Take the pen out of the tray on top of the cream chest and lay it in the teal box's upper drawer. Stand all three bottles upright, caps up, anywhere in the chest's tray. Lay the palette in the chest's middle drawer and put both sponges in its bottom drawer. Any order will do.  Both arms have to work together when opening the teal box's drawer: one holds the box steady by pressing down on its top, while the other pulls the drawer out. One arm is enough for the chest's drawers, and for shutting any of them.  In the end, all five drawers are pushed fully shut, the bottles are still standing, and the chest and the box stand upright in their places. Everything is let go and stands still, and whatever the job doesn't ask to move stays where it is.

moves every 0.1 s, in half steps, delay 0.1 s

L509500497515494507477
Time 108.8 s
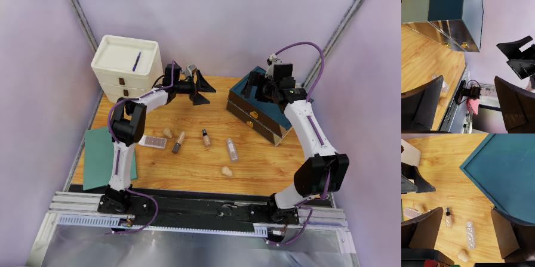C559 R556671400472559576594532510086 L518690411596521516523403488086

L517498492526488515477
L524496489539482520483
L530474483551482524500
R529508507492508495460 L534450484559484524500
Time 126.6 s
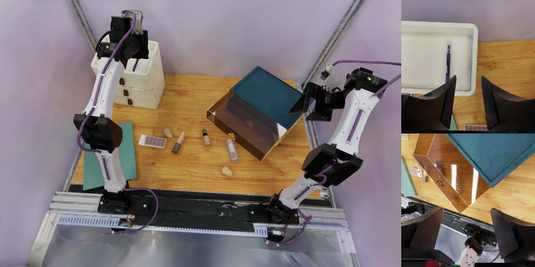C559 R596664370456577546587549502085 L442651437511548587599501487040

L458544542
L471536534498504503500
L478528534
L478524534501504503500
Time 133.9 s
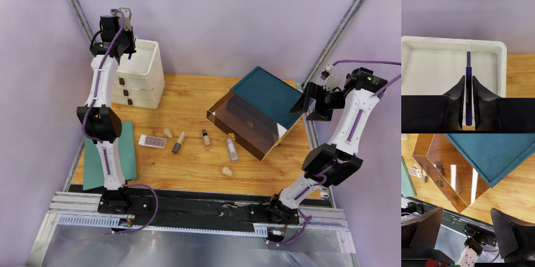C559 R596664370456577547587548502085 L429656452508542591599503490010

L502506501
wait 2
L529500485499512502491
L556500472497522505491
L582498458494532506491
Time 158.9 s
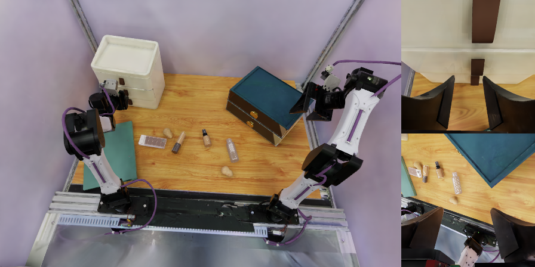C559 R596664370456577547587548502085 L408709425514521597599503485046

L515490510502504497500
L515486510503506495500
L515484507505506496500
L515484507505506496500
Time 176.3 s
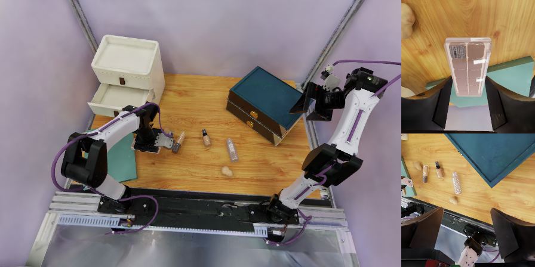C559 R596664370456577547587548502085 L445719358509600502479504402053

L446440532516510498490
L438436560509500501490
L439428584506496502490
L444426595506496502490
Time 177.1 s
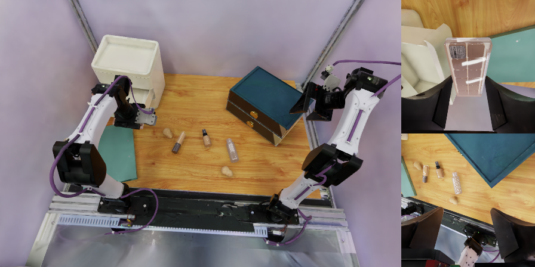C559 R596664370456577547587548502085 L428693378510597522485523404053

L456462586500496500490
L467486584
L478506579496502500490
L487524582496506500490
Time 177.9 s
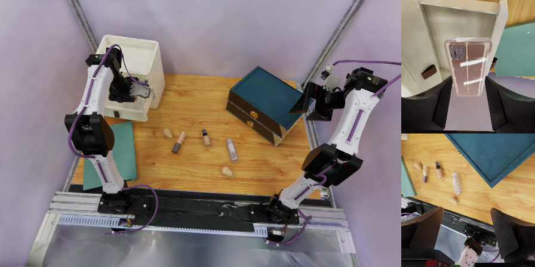C559 R596664370456577547587548502085 L421687404509596525488526404053

L498590556506512502490
L500596545500510500490
L499594542496508500490
L498590537491506499490
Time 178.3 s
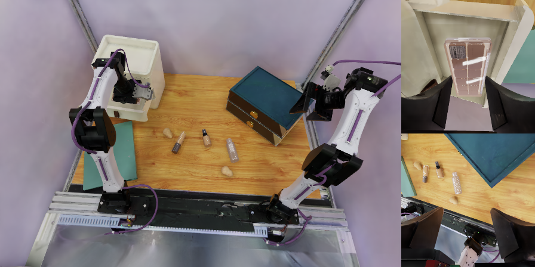C559 R596664370456577547587548502085 L421696409509596525485526405053

L500586526488506500490
L500574519488506500490
L499562516491506499490
L499552516494506498490
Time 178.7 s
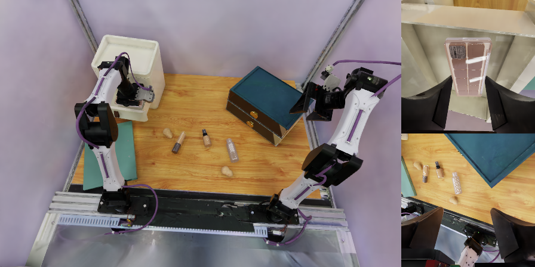C559 R596664370456577547587548502085 L421705411509598519485520403053

L499544516496506500490
L499542516
L499542516496504500490
L499544516
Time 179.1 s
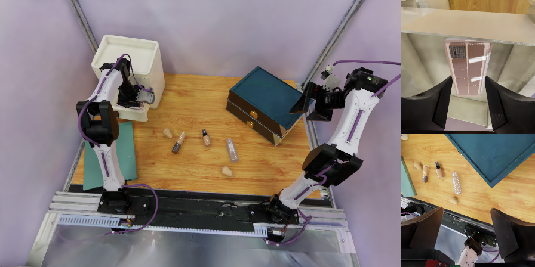C559 R596664370456577547587548502085 L421709412510598517484518403053

L500544514496504500490
L500536514
L500528514
L499526513
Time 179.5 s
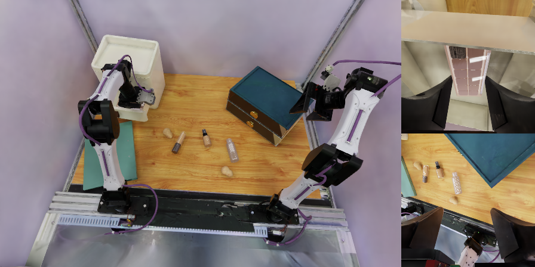C559 R596664370456577547587548502085 L421711412510598515484516403053

L499526513
L500522512
L499516509
L500506504
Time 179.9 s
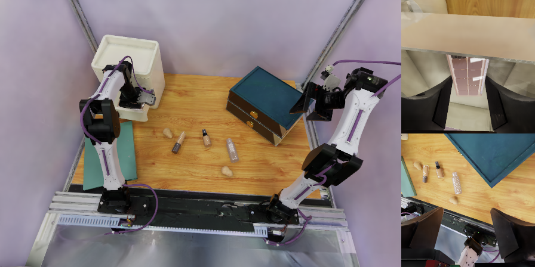C559 R596664370456577547587548502085 L421714413510598514483516403053

L499504502
L500504500
hold
hold
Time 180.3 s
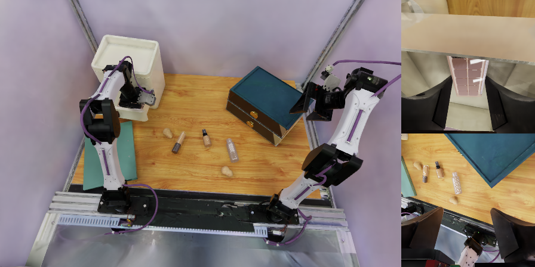C559 R596664370456577547587548502085 L421714414510598515482517403053

L498504499
L499504497
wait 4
L499504497498500499514
L501504498498500499508
L501504498498500499507
L498502496
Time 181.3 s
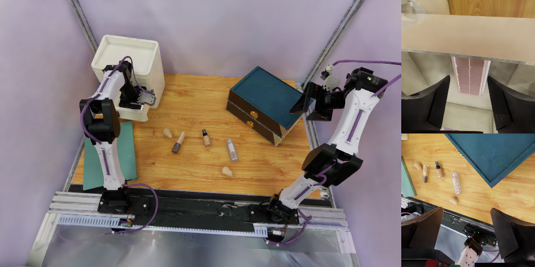C559 R596664370456577547587548502085 L421714414510598515482517403061

L499502494
L499502494
L499502494
L497470486504500500500
L495438478513498501500
L493406470521498501500
L493376462527498503500
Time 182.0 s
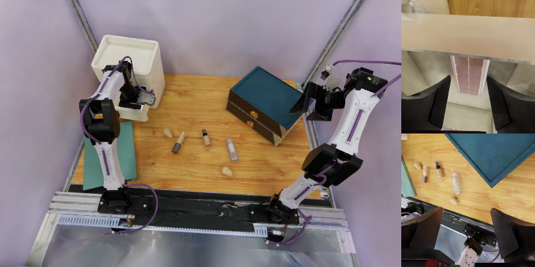C559 R596664370456577547587548502085 L421714413511598516483517403060

L495350468534498503500
L496344469537498502500
L498386473527498503500
L498430477515498503500
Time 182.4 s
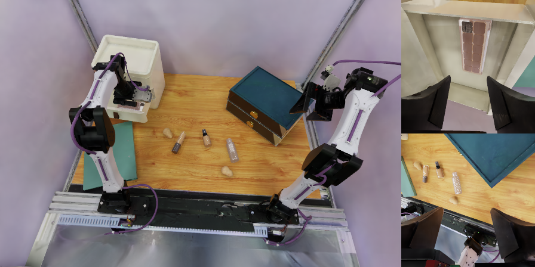C559 R596664370456577547587548502085 L420697409510595528483530406060

L499466483508500503500
L499482487
L500480488
L500474493506500502500
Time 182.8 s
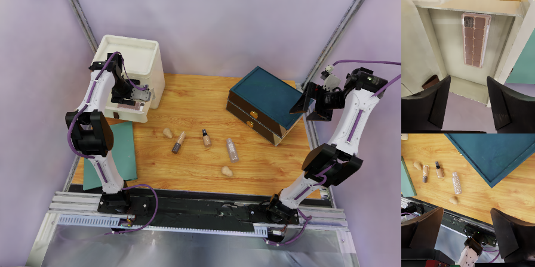C559 R596664370456577547587548502085 L420694408510595530483531407060

L499472494508498503500
L499472494508498503500
L498480496
L498490499
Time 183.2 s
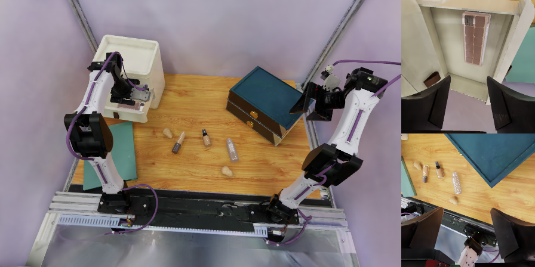C559 R596664370456577547587548502085 L420691407510594532483534407060

hold
L498510503
L500508504
L500508504
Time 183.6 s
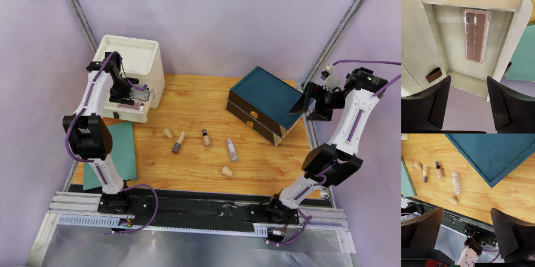C559 R596664370456577547587548502085 L419690406509594534483535408060

L500506504
L500506504
L500506504
L501506506
L501506506
L501506503
L501506503
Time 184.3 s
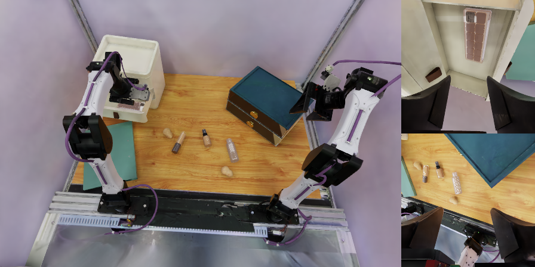C559 R596664370456577547587548502085 L419690407508594534484534408060

hold
hold
hold
hold
L501496469506500494460
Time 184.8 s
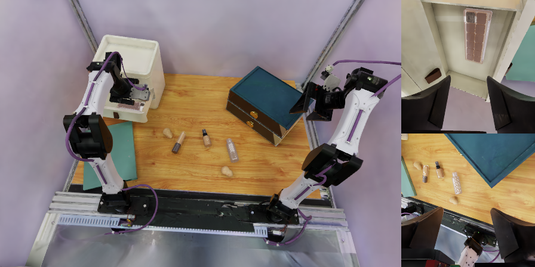C559 R596664370456577547587548502085 L419690407508594533484534407060

L502492442514500490460
L506486413520502484460
L505456437526502486478
L507458452536502485483
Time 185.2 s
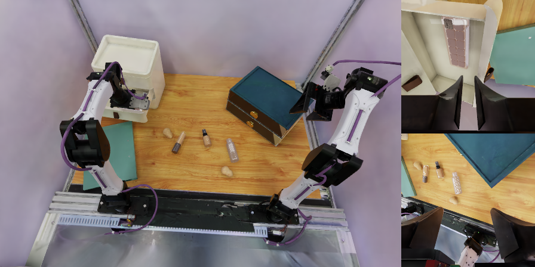C559 R596664370456577547587548502085 L419695397511594532486533407010

L509490456536502485500
L511532438531504482500
L510516459526504486500
L508514491533506486500
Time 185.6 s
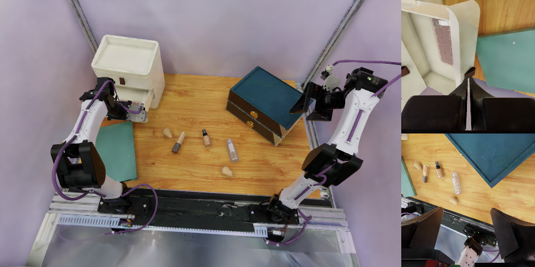C559 R596664370456577547587548502085 L419698385516590541490543410000

L510526514538508486500
L509560508537508483500
L509538513531508489500
L514496556530508493500
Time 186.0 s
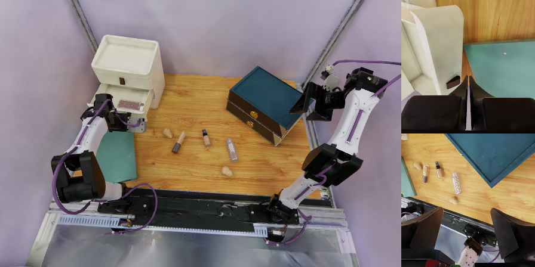C559 R596664370456577547587548502085 L419709381521585548494550414000

L516462596528508497500
L518462605523508498500
L522468609517506496500
L522468607514504497500
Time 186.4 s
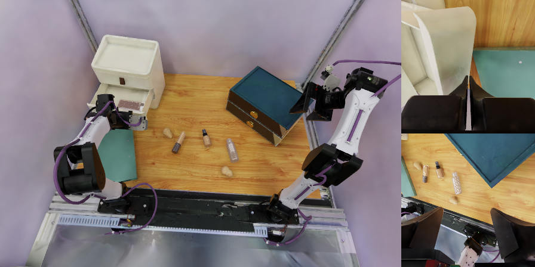C559 R596664370456577547587548502085 L420711390522581554494556418000

L519468600514502497500
L517466606514502500500
L517468606514502500500
L516468601514502500500
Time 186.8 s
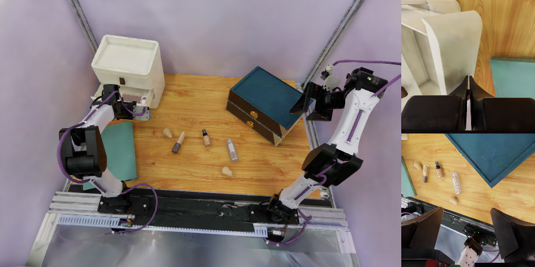C559 R596664370456577547587548502085 L422711403524581554493557418000

L514468592513502501500
L511468579512500500500
L510470569512500500500
L510470559510500499500
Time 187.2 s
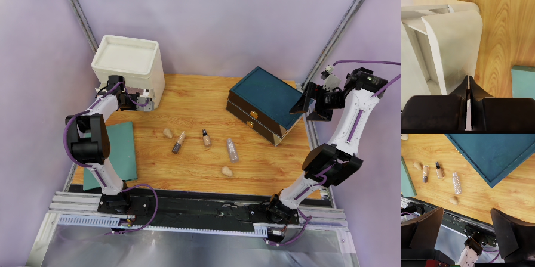C559 R596664370456577547587548502085 L424711415524580555493558419000

L510474547507500500500
L509474541507500500500
L509476534506502502500
L508478529
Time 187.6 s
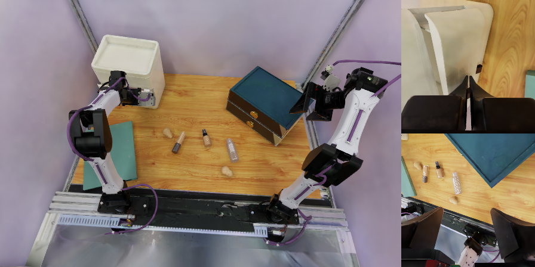C559 R596664370456577547587548502085 L424710421524579557494560420000

L508478529
L508478529
L507478526
L507480519
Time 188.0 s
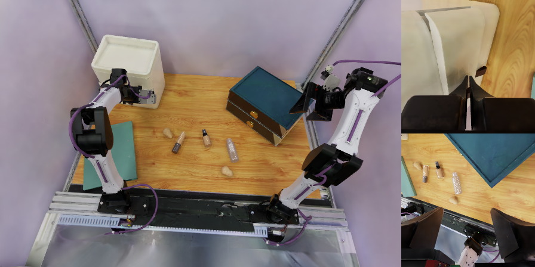C559 R596664370456577547587548502085 L425710424524579557493560420000

L507480514
L507480512
L507480512
L505480510
L505480510
